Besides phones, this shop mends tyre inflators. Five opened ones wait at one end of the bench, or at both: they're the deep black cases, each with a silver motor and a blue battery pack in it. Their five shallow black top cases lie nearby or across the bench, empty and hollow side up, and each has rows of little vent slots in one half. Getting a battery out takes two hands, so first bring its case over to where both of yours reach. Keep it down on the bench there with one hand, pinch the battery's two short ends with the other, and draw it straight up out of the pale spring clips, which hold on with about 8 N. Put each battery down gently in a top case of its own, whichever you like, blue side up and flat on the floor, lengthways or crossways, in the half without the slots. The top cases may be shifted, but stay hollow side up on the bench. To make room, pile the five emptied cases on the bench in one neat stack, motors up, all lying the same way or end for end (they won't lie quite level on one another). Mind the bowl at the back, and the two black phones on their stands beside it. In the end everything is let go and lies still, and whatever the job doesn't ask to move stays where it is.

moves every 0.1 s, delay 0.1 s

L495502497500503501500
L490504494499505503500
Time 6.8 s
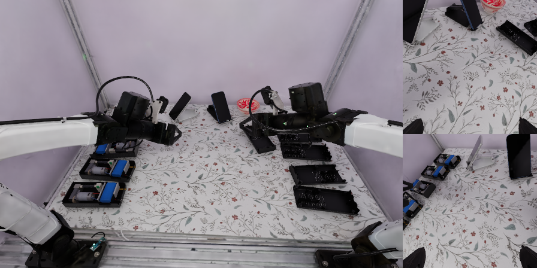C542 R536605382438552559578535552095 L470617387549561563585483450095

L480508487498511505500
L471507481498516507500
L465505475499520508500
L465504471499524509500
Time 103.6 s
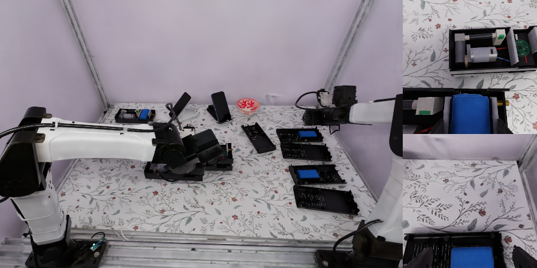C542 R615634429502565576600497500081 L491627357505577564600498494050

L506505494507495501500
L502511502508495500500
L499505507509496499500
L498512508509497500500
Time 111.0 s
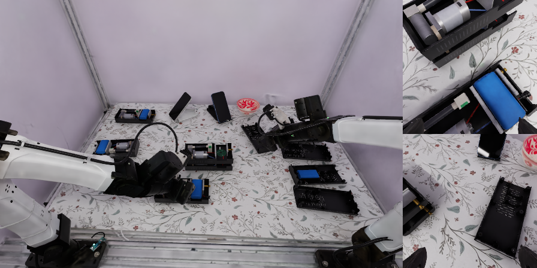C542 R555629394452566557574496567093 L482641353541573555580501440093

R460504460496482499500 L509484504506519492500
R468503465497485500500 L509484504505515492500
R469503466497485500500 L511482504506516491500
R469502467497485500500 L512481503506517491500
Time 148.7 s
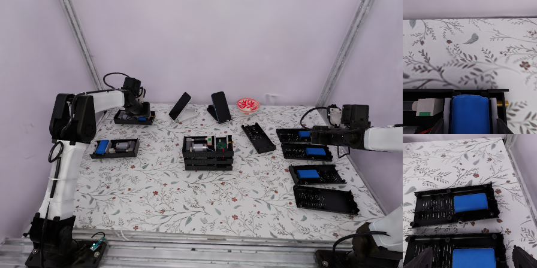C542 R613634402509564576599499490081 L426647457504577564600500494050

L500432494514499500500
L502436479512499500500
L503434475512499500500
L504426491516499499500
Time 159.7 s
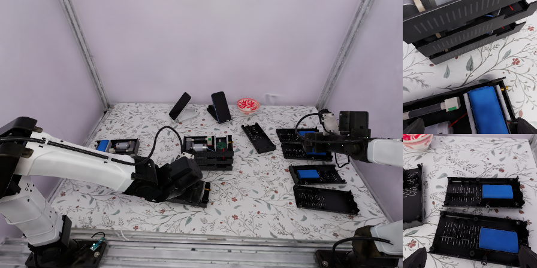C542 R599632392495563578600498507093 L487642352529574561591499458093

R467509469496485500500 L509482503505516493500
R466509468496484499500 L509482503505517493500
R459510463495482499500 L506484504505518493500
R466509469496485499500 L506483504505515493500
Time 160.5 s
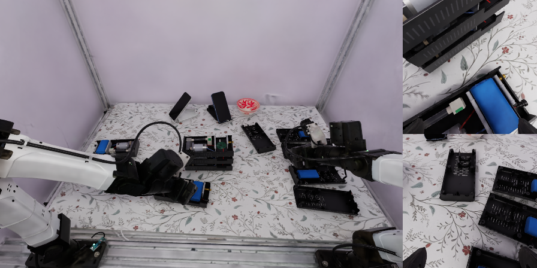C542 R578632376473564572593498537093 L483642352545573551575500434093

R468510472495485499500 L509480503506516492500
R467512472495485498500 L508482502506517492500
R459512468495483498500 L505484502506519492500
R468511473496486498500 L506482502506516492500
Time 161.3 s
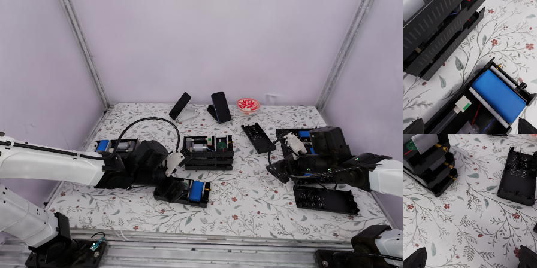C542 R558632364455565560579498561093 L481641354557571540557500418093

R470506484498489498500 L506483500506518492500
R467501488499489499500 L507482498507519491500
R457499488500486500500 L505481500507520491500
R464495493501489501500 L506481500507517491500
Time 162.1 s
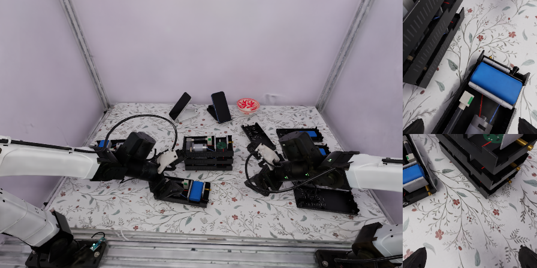C542 R535636355443570542559499581093 L477641355569568525533501406093

R462494495502488502500 L504486496506519493500
R459493494502486502500 L503487495505520493500
R450492491502483502500 L501488497504521494500
R459493492502485502500 L502489498503518494500
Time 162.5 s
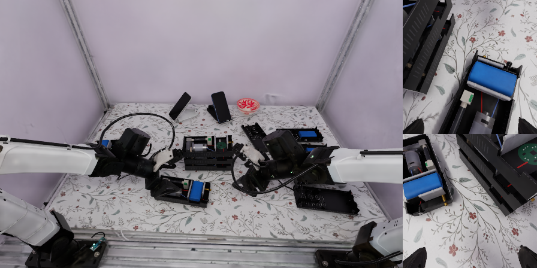C542 R524636354439571535550499587093 L475640355574566517520503402093

R460493492502485502500 L504488498504519494500
R458493491502484501500 L505485498505520493500
R451494489501482501500 L504483500505521492500
R460495488501484501500 L505483500504518492500
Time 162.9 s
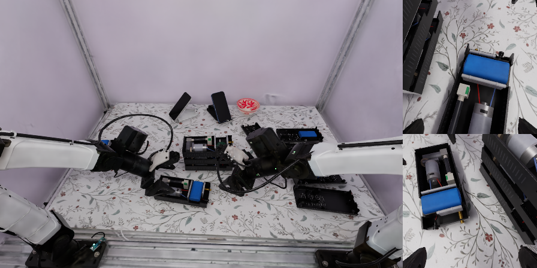C542 R512635353434570528538498592093 L473641355575565507507503400093

R468501488500486500500 L505489499504517493500
R474506488500487499500 L505493498503516493500
R473508489500488499500 L504495499503515493500
R475508488500489499500 L504494501503514493500
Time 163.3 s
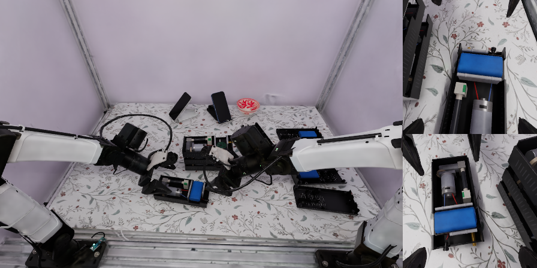C542 R503637352432570522529498596093 L472643354576565498495503400093

R479505488500490500500 L505491501503512492500
R483501491500492501500 L507488501503510492500
R487501492500493502500 L507490501503508493500
R490503493500494501500 L508492502502507493500
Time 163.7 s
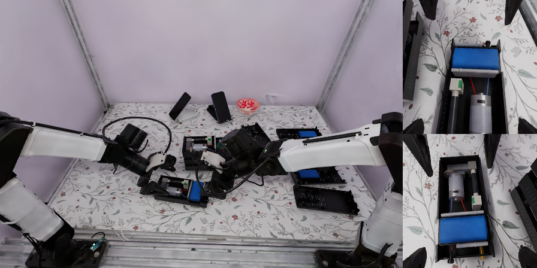C542 R500639351432571518524499597093 L471645354577564494489504401093

R491505493500495501500 L508494503502506493500
R491506493501495501500 L507495504502505493500
R491506493501495502500 L508494504503504493500
R492503493501495502500 L508491505503504492500
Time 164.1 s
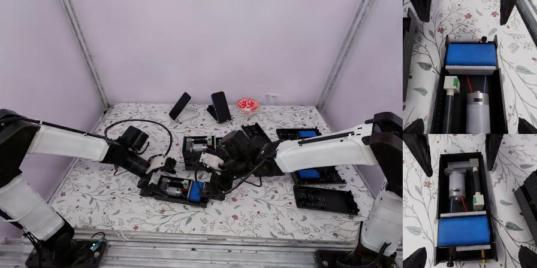C542 R499641351432572516522499597093 L471647353576564491486503401093

R493502493501496502500 L508490504503503492500
R495502492500496501500 L508490503502503493500
R496502492500496501500 L507489503502503493500
R497503491500496500500 L507490502502503493500
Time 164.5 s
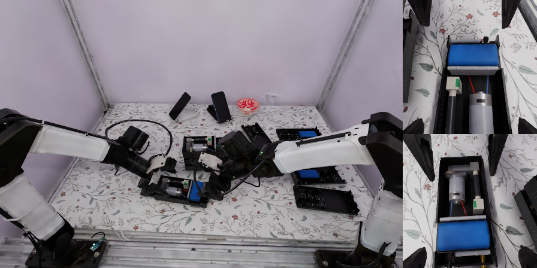C542 R498641351431570517522498598093 L472647354577564491486504401093

R497503491500496500500 L507490502502503493500
R498504492499497500500 L506491502502503494500
R499504494 L504493501501502496500
R501503497 L502496501
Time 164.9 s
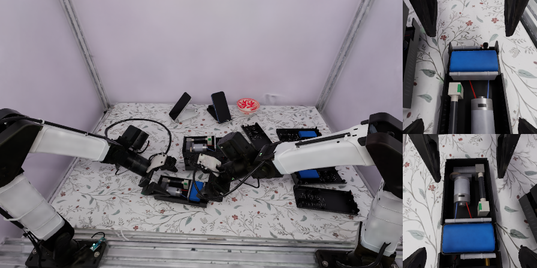C542 R496641349430570515519498598093 L473645354579560490484506402093

R502503499 L502497501
R502502499 L501498502
R502502499 L501499502
L501499502
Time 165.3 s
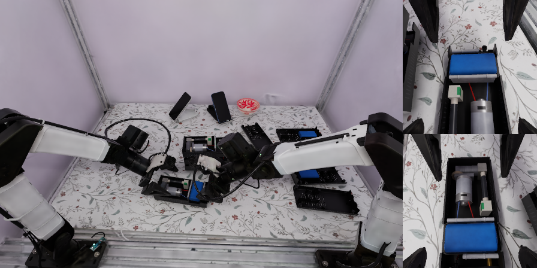C542 R497642349430570514519499598093 L473645354580559490483506402093

L501499502
L501498502
hold
hold
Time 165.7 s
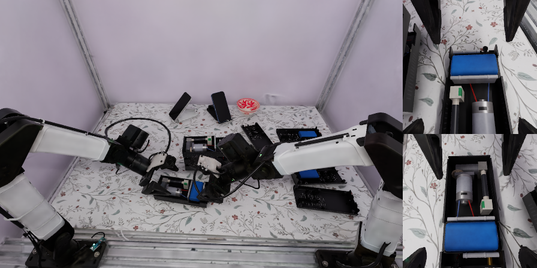C542 R497642349430570514519499598093 L474644355580559490483507402093

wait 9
L499505499498500501500
L499510499497500502500
L498516497495500504500
L498520496494500504500
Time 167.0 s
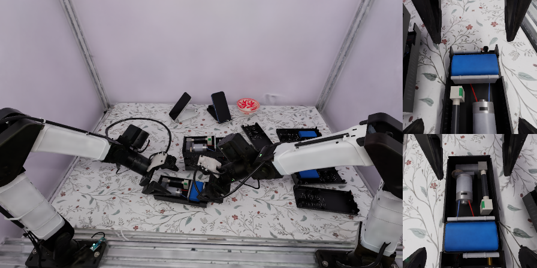C542 R497642349430570514519499598093 L473646354580560489483505402093

L498516497495500504500
L498514497496500503500
L498512498496500503500
L498512498496500503500
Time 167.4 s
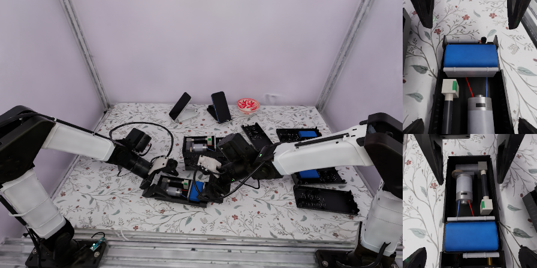C542 R497642349430570514519499598093 L473650354578561486483500401093

L498512498496500503500
L499511499499500501500
L500511501502500499500
L501510502504500498500
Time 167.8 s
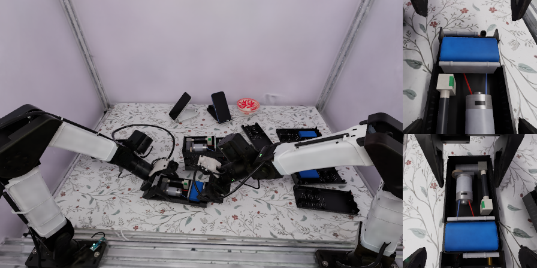C542 R497642349430570514519499598093 L473653353577562484483496402093

L500509501503500498500
L499508498
L497508497
L497508496
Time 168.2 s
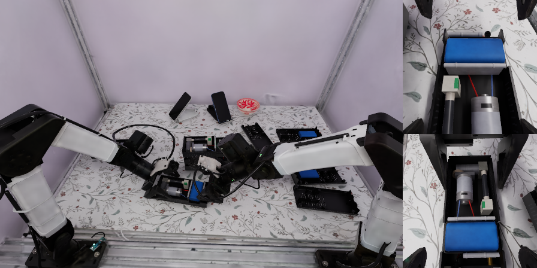C542 R497642349430570514519499598093 L474653355578561486483499401093

L497508496
L498507496
L498504496
L499501498
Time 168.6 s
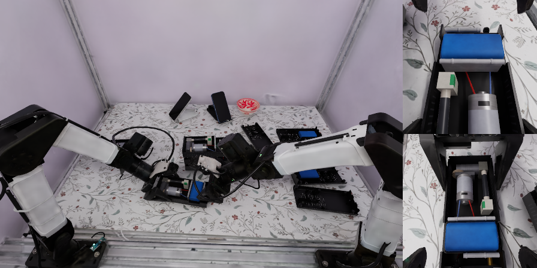C542 R497642349430570514519499598093 L473655354578561486483499401093

hold
hold
hold
L500499499500500500477
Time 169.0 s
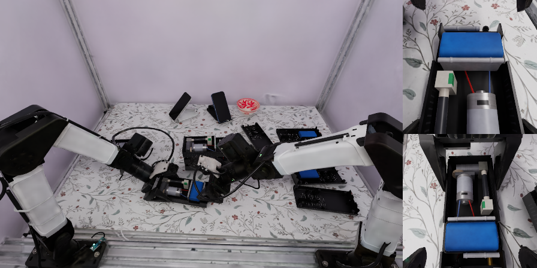C542 R497642349430570514519499598093 L473655354578561486483499401093

L500500499500500500477
L500499500500500500485
L500499500500500500488
L500499500500500500488
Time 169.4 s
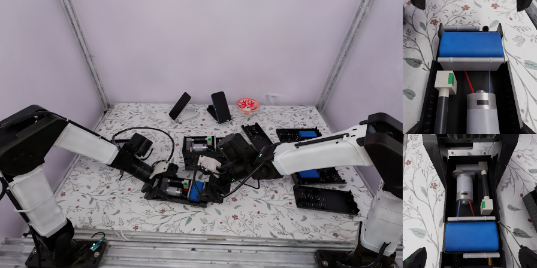C542 R497642349430570514519499598093 L473655354578561486483500401084

L500499500500500500488
R495504501 L497504498499499502490
R489508503 L494508497499499504490
R484513503 L490515494497498508490
R481517505 L486521492496497511490
R481512506 L485522491496497511490
R484506507501500503500 L482526490495497513490
R485501507502500504500 L480529489494496514490
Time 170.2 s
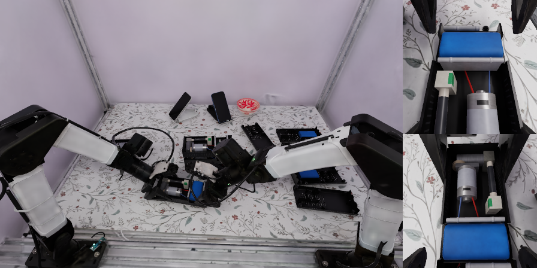C542 R495649348433573512518500598093 L473655354578561486483500401084

R486500507502500504500 L478531487494496516490
R487502506502501503500 L477534486493496517490
R488502505501500503500 L476535486493496517490
R488502505501500503500 L475537487493496518490
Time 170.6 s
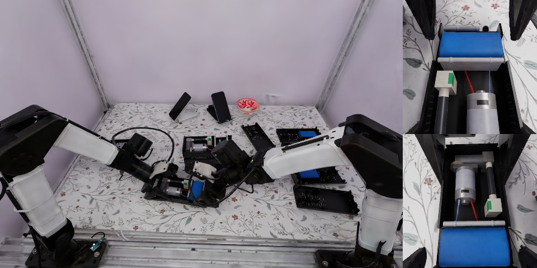C542 R494649349432572513518499598093 L473655354578561486483500401084

R489503505 L473539485493495519490
R489504505 L472541484492495521490
R490503505 L472541484492495520490
R490501504 L472541485492496520490
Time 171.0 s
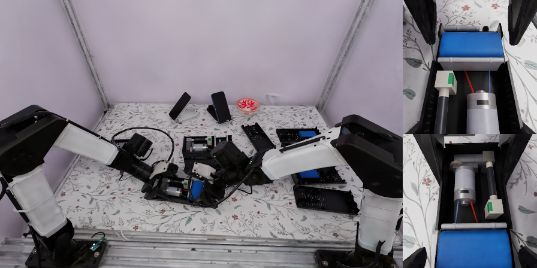C542 R493651349432572513518499598093 L473655354578561487483500401084

R491500504 L472541485492496521490
R491500504 L472541485492496520490
R491500504 L472541485493496520490
R491500504 L472541485493496520490
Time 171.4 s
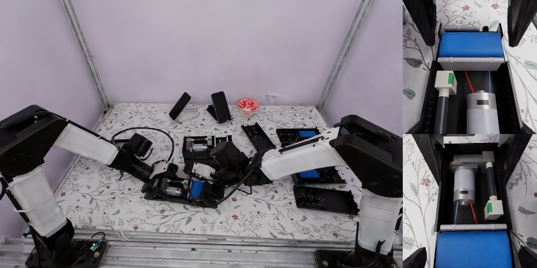C542 R493651349431571514518499598093 L473655354578561487483500401084

R492500503 L472541484492496521490
R494498502 L472541485492496520490
R496497501 L472541485492496520490
R498497500 L472541485493496520490
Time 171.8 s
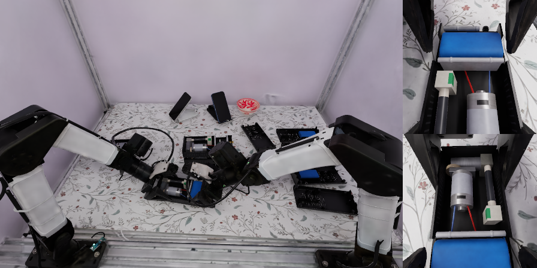C542 R491651350430570514518498598093 L473655354578561487483500401084

L472541484492496520490
L472541484492496520490
L472541485493496520490
L472541485492496520490
L472541485492496521490
L472541485492496521490
R500500499500500500463 L472541484492496520490
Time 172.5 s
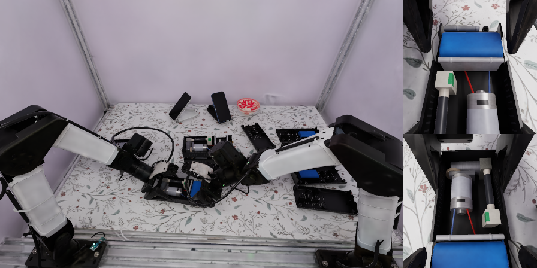C542 R491651350430570514518498598093 L473655354578561487483500401084

R500500499500500500463 L472541485493496520490
R500501499500500500475 L472541485493496520490
R501501499500500499484 L472541485492496520490
R501501500500500499484 L472541485492496520490
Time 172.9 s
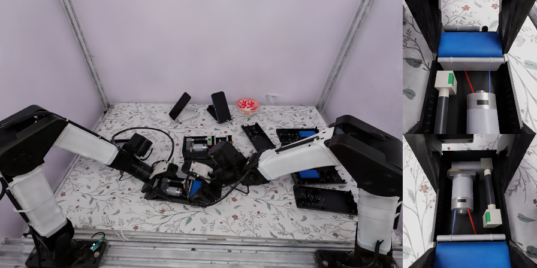C542 R491651350430570514518499598073 L473655354578561487483500401084

R501501500500500500484 L472541485493496521490
R501495499 L472541484492496520490
R501489499 L472541485492496520490
R501482499 L472541485492496521490
R501476498 L472541484493496520490
R502465498 L472541484492496520490
R504454498 L472541485492496520490
R505447499 L472541485492496521490
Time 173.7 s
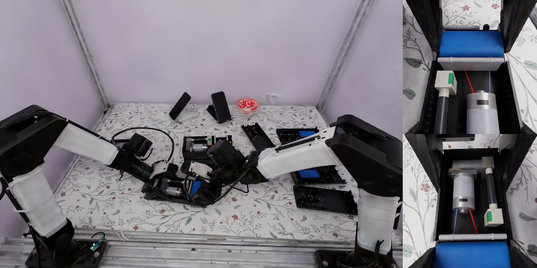C542 R491649349432572513518500598073 L473655354578561487483500401084

R506447500 L472541485492496521490
R506462501 L472541484492496521490
R505478501 L472541485493496521490
R504489502 L472541485493496521490
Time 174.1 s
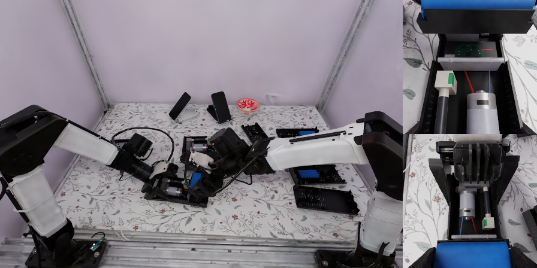C542 R491638349430570513518499598073 L473655354578561487483500401084

R503490502 L472541485492495521490
R502488503 L472541485492495521490
R501487504 L472541485492495521490
R500487504 L472541485492496521490
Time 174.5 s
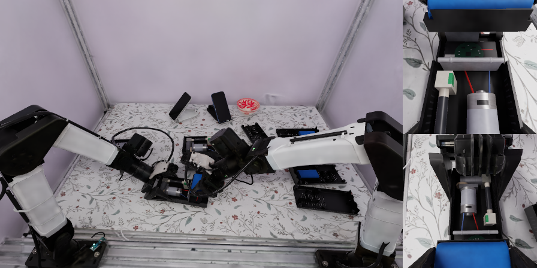C542 R492638348432572513518500598073 L473655354578561487483500401084

R499487503 L472541485492496521490
R499489503 L472541485492496521490
R499493502 L472541485493496521490
R500498502 L472541485492495521490
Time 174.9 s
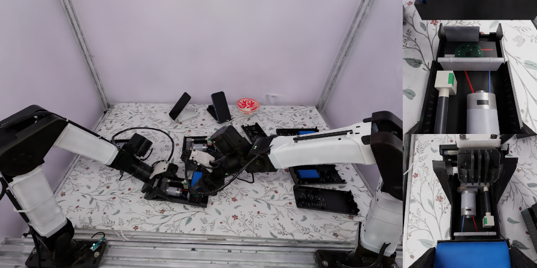C542 R492635348430570513518499598073 L473655354578561487483500401084

R500502501 L472541485492496521490
R500502501 L472541485492495521490
R500502501 L472541485492496521490
R500502500 L472541485492496521490
R500502500 L472541485492496521490
L472541485492496521490
L472541485492496521490
L472541485492495521490
L472541485492496521490
L472541485492496521490
L472541485492496521490
L472541485492495521490
L472541485492495521490
L472541485492496521490
R505495499 L472541485492496521490
R511488498 L472541485492496521490
R515476497 L472541485492496521490
R519464496 L472541485493496521490
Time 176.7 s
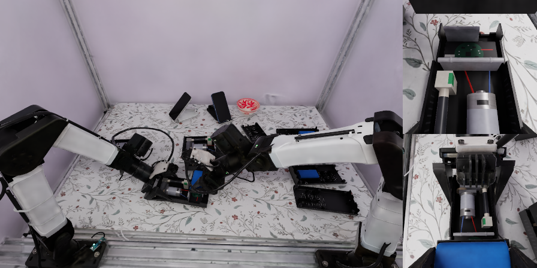C542 R492634349430570514518499598073 L473655354578561487483500401084

R515463496 L478527488495497515490
R510467497 L485514492497498510490
R506480497 L485513492497498510490
R514481499498503497490 L492499496499499505490
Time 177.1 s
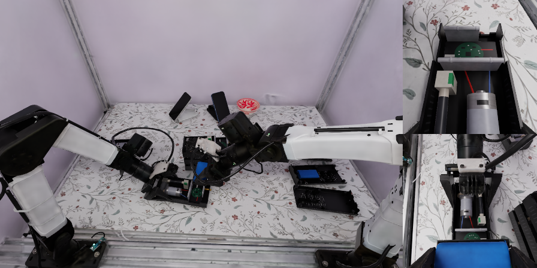C542 R495623349428568515518498598073 L473655353578561487483500401084

R522475501498506497490 L500485500501501499490
R534475507499512499490 L505476503503502495490
R543478512500517501490 L511467506504503491490
R547491514500519501490 L516460509506504488490
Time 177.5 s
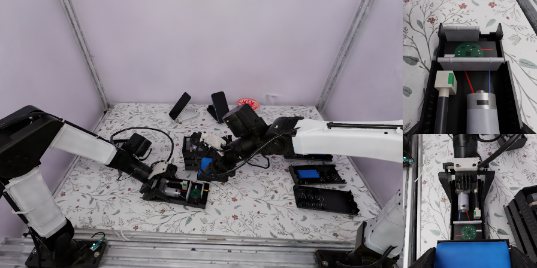C542 R501615350429567519523497597073 L472654352577562486483498401084

R550510514498521498490 L516447510506504488490
R549520515497521498490 L515435509505504488490
R547520516498522498490 L513426506504504489490
R546515517500522500490 L511424502503504490490
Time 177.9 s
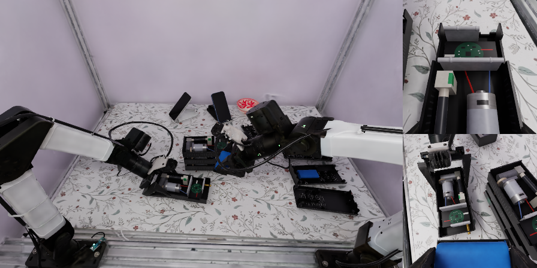C542 R514616353433568528537499593073 L473647354578561488483502401084

R543510517501521501490 L508427498501504491490
R542508517502520502490 L506431495499504493490
R533509514501517501490 L505443494499504493490
R534511513500517501490 L505442495499503493490
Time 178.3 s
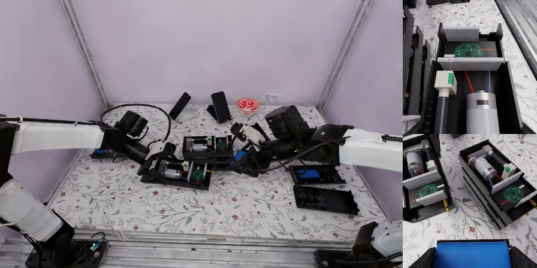C542 R528619358439567541554498584073 L474629356580559489483505402084

R535511511500518501490 L505439495500503493490
R542514512500520501490 L506432497500503493490
R535511510500517500490 L507437499501503492490
R537511509501518500490 L512445509502501491490
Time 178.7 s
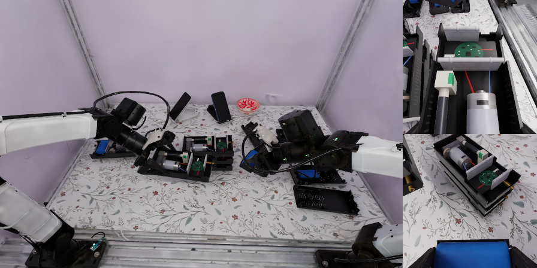C542 R537621360444567549565499576073 L475618356580559489482506402084

R540512508501519500490 L517455517501499491490
R545516506500520500490 L521459525501497491490
R548516505500521500490 L527467535502495491490
R546515504501521500490 L529476540502494491490
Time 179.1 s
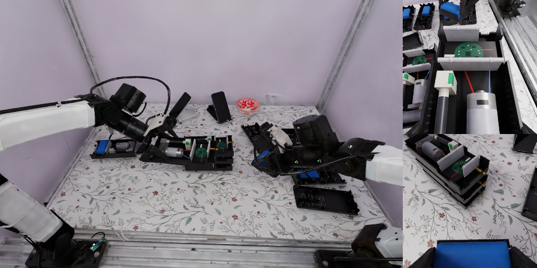C542 R548622362451565558576499565073 L478611361582557492485507401084

R547517502500521500490 L532481545504493491490
R536514502500517500490 L526480538505494491490
R538514500500518499490 L527479541507494491490
R541517497499519499490 L528478543508493490490
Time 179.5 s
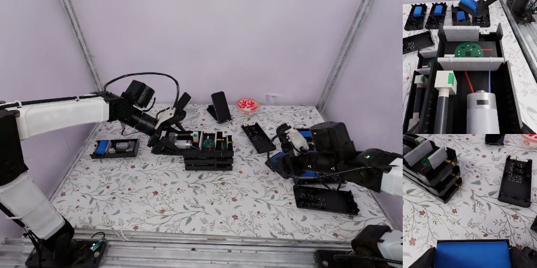C542 R558623362458563565584499554073 L483613370583556495491504400084

R546520495499521499490 L530478546509493490490
R552521492498523499490 L527481541508493492490
R553522489497523498490 L523482534507495493490
R551524487496522498490 L520480528507496494490
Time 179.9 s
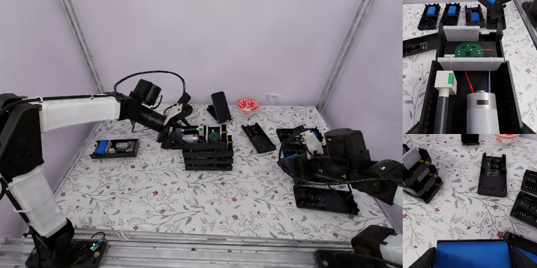C542 R569624361468560573592499540073 L488616379584555500498504400084

R552526485496522497490 L518476522508497493490
R552528483495522497490 L515475516508498493490
R551528483495522497490 L513473512508499493490
R552528482495522498490 L512473511508500493490
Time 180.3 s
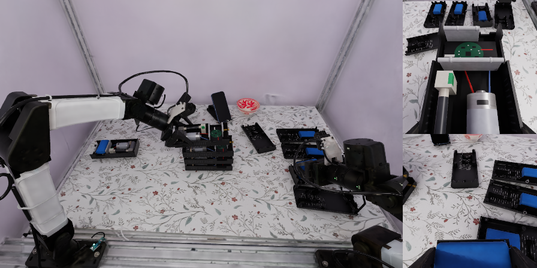C542 R585626358484557581598499520073 L489617383583555503501504400084

R551527481495522498490 L512474510508500493490
R550529481494521498490 L512474510507500493490
R542531482493517498490 L511476509507500494490
R533532484493513498490 L508480507506500495490
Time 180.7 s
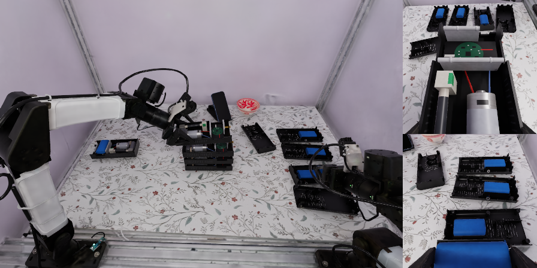C542 R599628355501555583600499500073 L491614384585553505501507400084

R523532486493509499490 L504489504503501497490
R517528488494506499490 L501497501
R513524490494505500490
R510522492495503500490 L499502499
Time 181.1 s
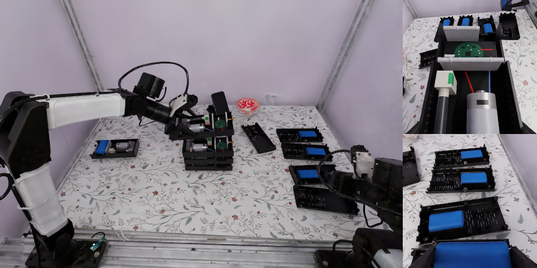C542 R607633352511556582599499488073 L493610386587549507502512401084

R506522494495502500490 L499503498
R504523495495501500490 L499503498
R502524495495501500490 L499503498
R503523496496501500490 L499503498
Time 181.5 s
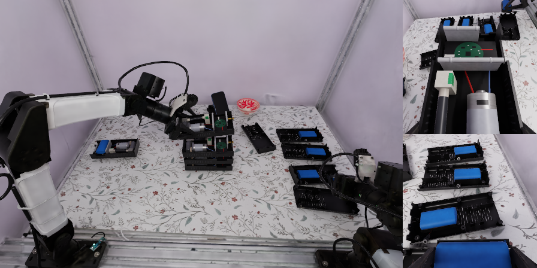C542 R609636351512558581599499486073 L493610386587549507502512401084

R504521497497501499490 L499503498
R504517498497501499490 L499502498
R503513499 L499501498
R502510500 L499501498
